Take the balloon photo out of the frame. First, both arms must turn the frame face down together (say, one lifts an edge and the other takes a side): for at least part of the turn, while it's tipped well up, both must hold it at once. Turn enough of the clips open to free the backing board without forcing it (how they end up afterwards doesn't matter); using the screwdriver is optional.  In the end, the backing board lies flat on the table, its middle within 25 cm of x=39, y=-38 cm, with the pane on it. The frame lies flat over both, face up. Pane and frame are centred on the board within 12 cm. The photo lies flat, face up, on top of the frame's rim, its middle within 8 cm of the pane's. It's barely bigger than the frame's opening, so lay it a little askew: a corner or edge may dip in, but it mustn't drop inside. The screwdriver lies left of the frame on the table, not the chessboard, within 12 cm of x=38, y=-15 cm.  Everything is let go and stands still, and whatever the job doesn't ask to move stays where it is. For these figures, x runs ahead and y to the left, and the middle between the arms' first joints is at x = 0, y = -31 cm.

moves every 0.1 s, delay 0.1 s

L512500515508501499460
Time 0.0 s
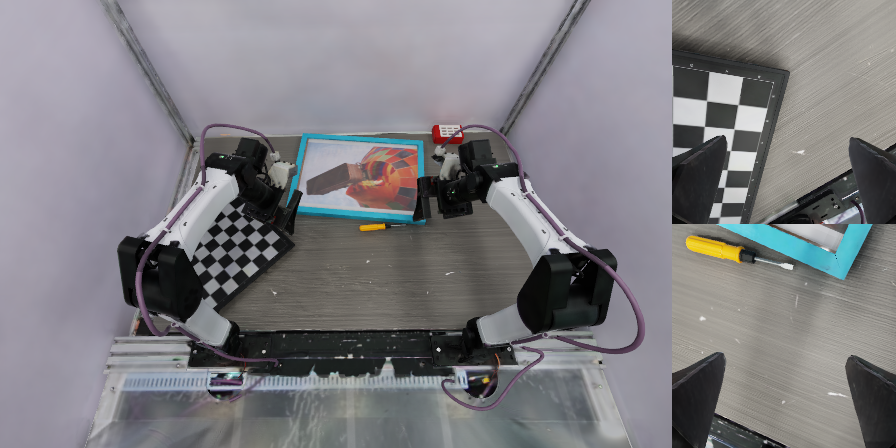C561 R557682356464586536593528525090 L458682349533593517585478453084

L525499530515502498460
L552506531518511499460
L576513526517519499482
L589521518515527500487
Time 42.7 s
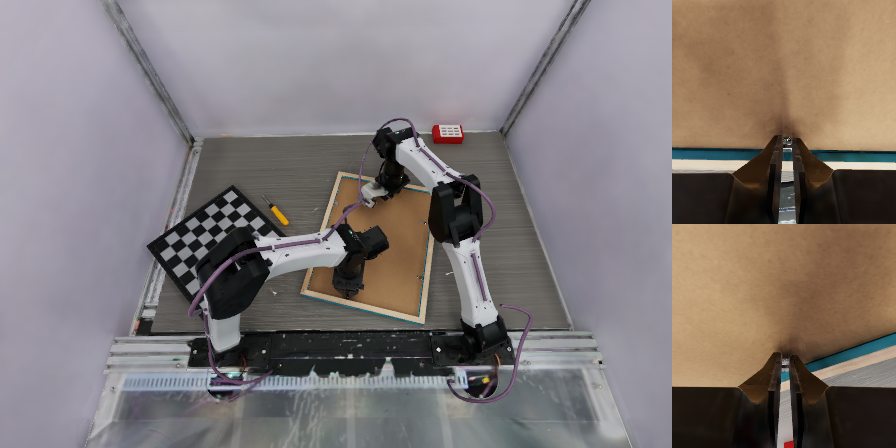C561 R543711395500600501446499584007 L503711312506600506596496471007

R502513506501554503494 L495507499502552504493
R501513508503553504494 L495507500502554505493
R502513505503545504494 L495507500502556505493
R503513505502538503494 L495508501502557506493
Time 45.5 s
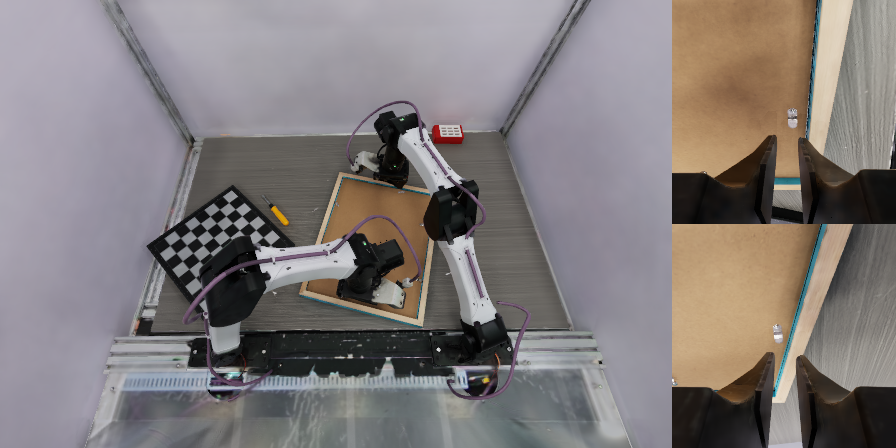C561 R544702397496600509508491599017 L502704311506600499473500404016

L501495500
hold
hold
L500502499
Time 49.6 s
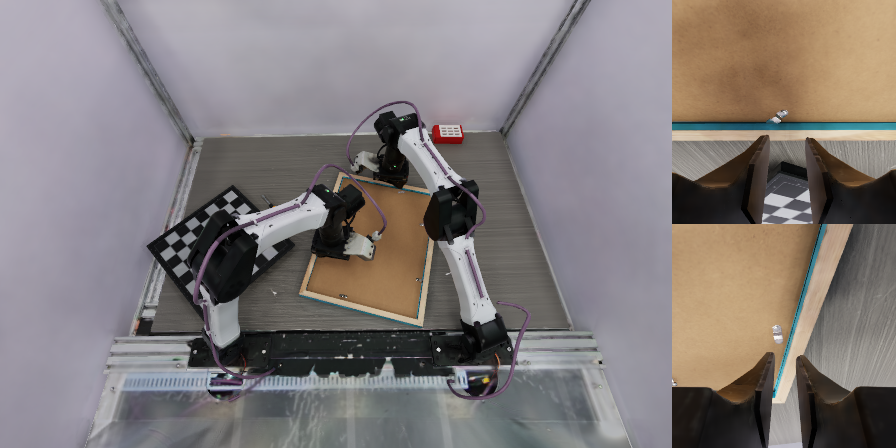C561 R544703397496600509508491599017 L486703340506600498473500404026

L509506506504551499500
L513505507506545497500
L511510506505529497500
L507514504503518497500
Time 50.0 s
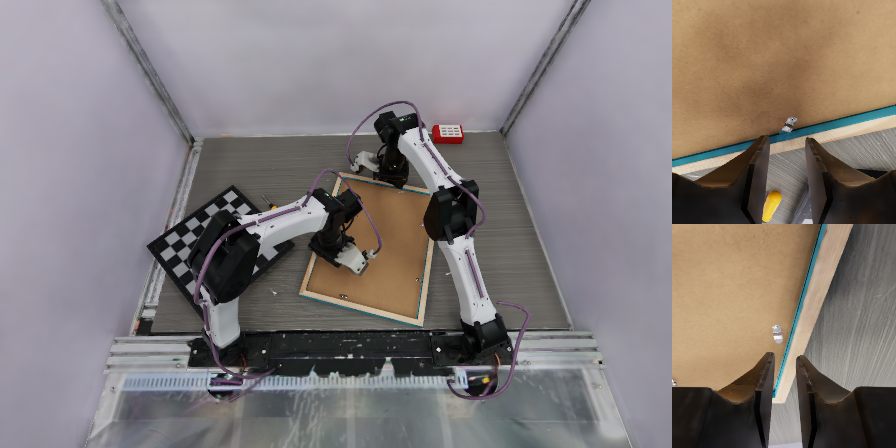C561 R544703397496600509508491599017 L486707341505600497436501423026

L502515501501509499500
L498516498499505501500
L498512499499503501500
L497509499
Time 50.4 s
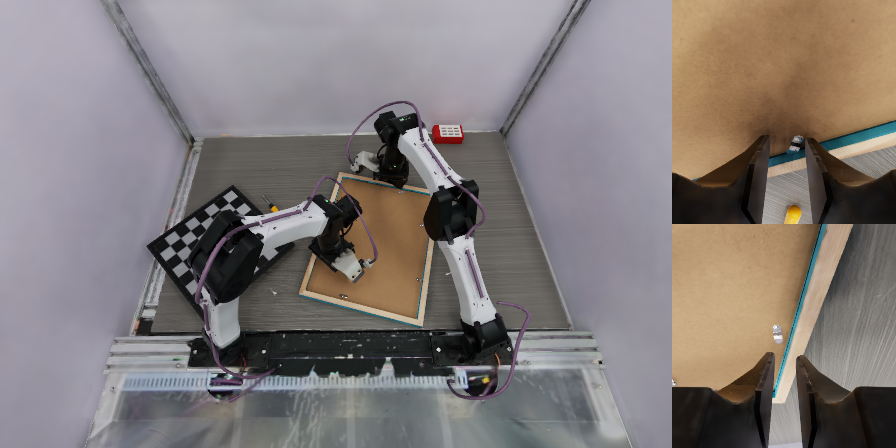C561 R544703397496600509508491599017 L487710341506600497431502428026

L497508498
L497508497
L497508497
L497508498
L496509498499501502473
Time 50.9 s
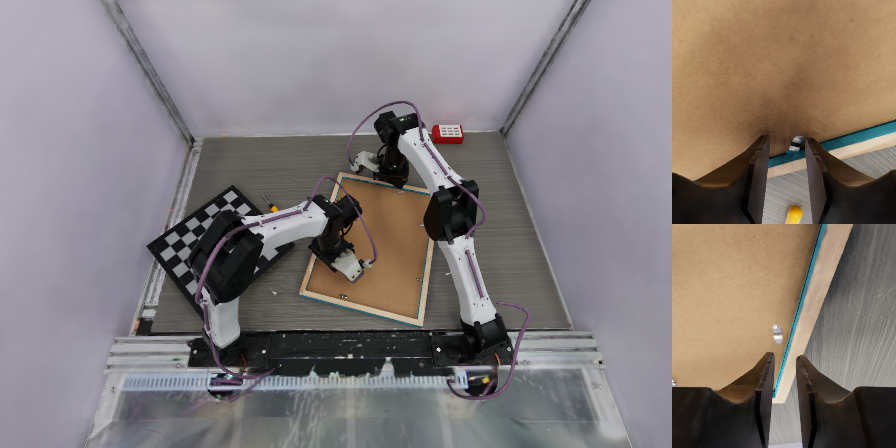C561 R544703397496600509508491599017 L487710341506600497431502428026

L495509498499501502473
L496509500500497501483
L496508500500493500493
L496508499500484500493
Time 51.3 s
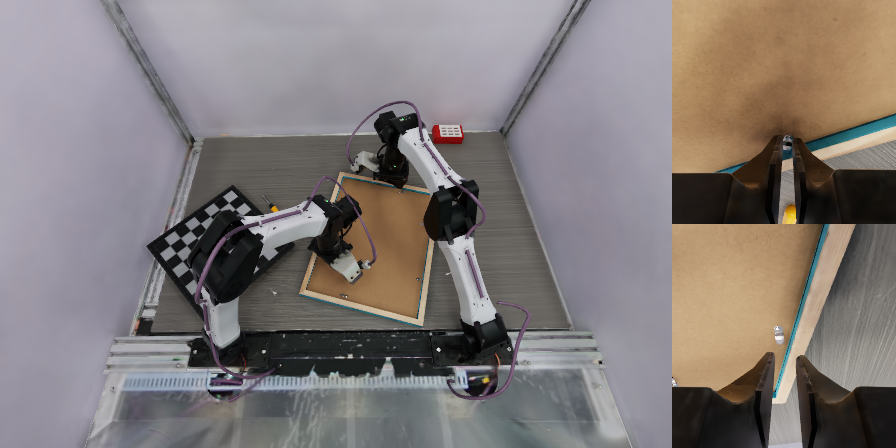C561 R544703397496600509508491599017 L486710340505600496431500427008

L497508498499475500493
L497508498499466500493
L497508498498459501493
L497508498498458501493
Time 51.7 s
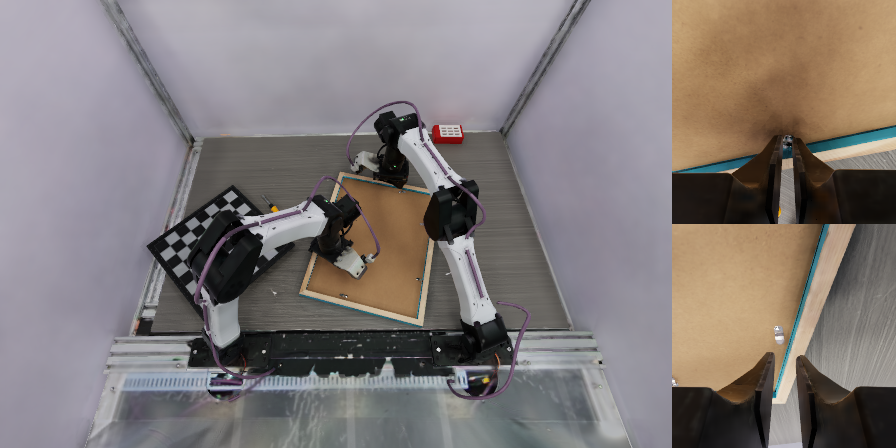C561 R544703397496600509508491599017 L486710340507600499449503414008

L499507499497458501493
L499507500497464501493
L499508500497469501493
L499508500497477501493
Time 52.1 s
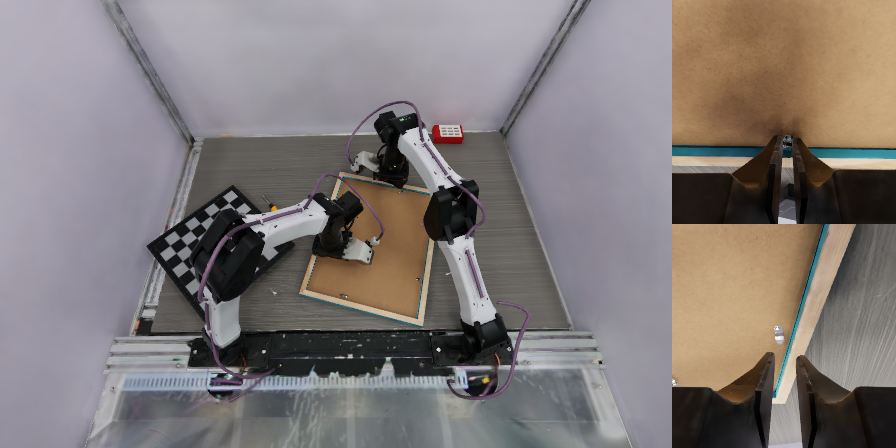C561 R544703397496600509508491599017 L486710341508600501478503402008

L498508499497483501493
L495507495496489503493
L492507492494492504493
L487501487492494506520
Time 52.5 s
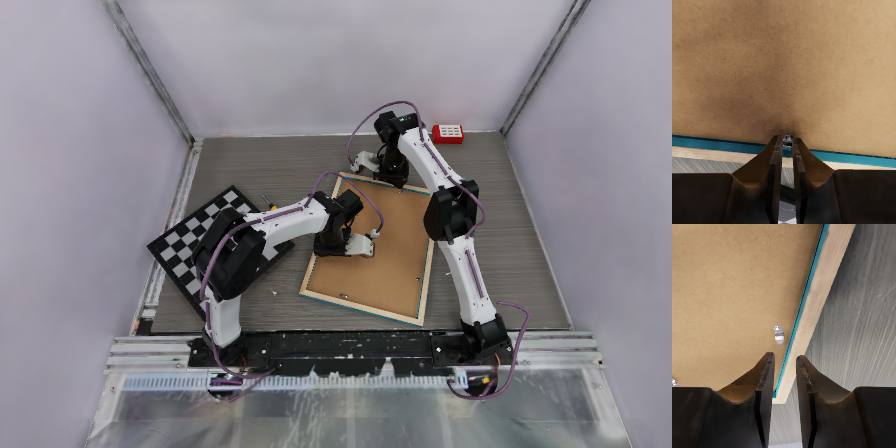C561 R544703397496600509508491599017 L486710341508600502488503401008

L482494482490495509520
L490481490494495505518
L503464505501496499500
L506467509503496498500
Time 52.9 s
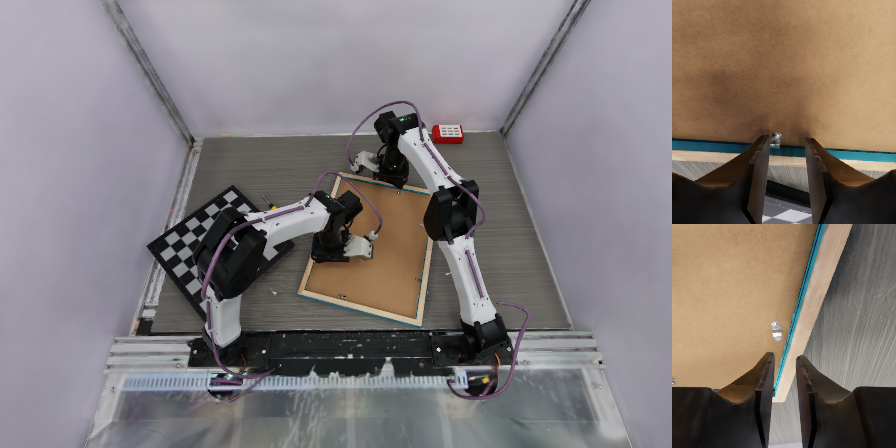C561 R544703397496600509508491599017 L485708339505600497489497401026

L505473509504496497500
L501482504503496498500
L499485502502496499500
L500485503502496499500
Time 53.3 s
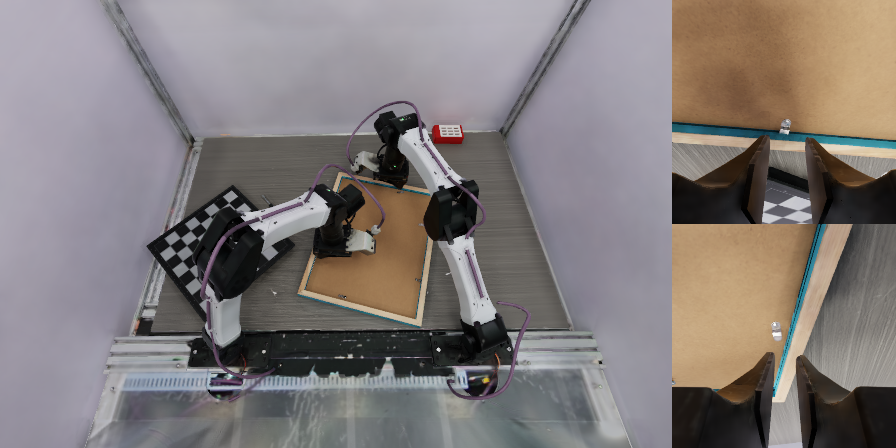C561 R544703397496600509508491599017 L485706340505600497490498401026

L500485503502497499500
L501486504503497498500
L501488505503498498500
L500492504503499498500
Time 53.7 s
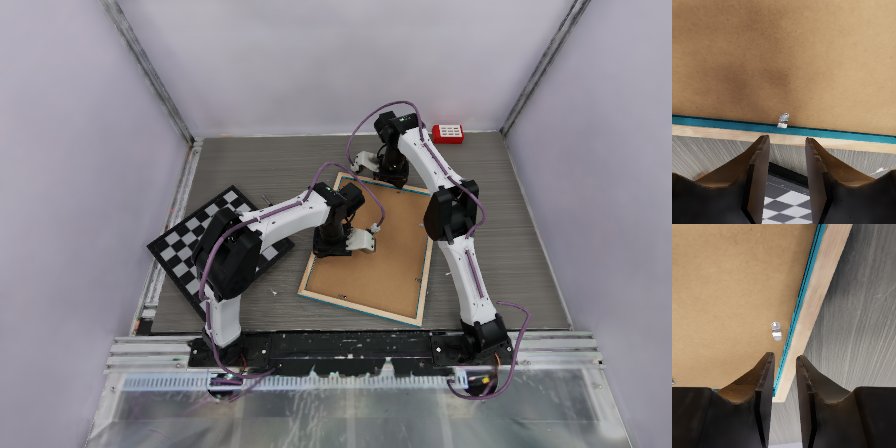C561 R544703397496600509508491599017 L485702340507600499492499400026

L500497503
hold
L500502501
L500502501
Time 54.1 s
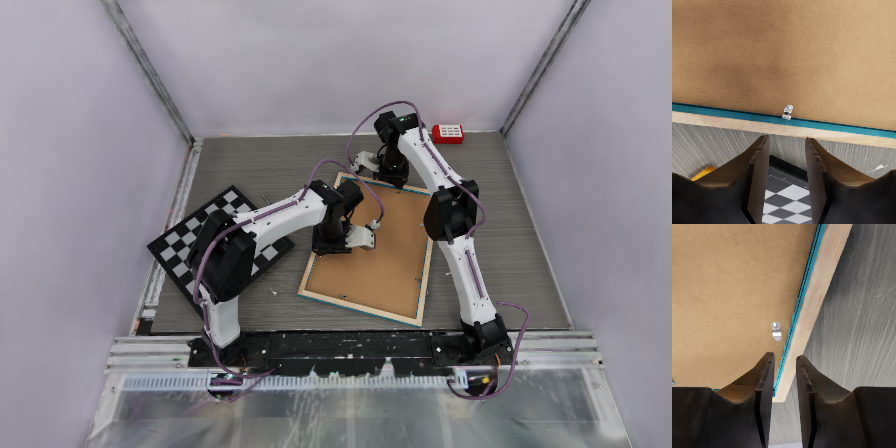C561 R544703397496600509508491599017 L485702341507600500493500400026

L500502501
L500502501
L500502501
L500502500
L500502500
L500502499
L500502499
L505509503502514499500
L510515507504527497500
L506523505503526498500
L500528502501518500500
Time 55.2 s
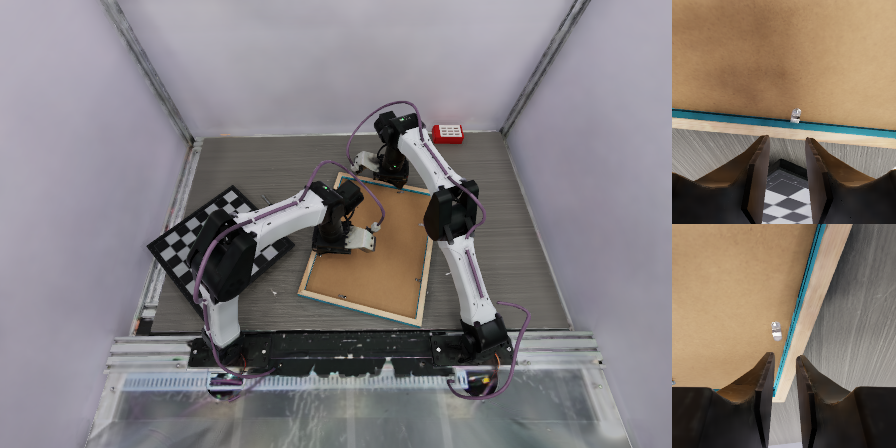C561 R544703397496600509508491599017 L486705342508600501478503403026

L496527497499511501500
L493527495497506502500
L494522494497504503500
L496517495497503502500
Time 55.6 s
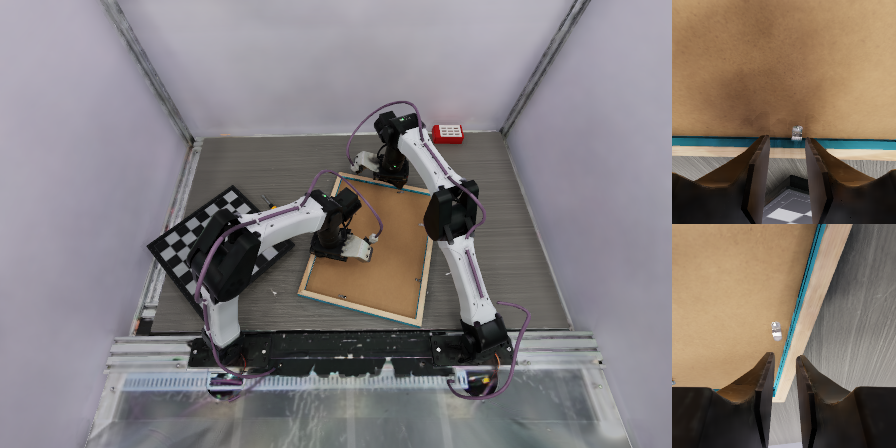C561 R544703397496600509508491599017 L485709341508600501473503404026

L497513496497503502500
L497512496497503502500
L497512495497502502500
L497512495497502502500
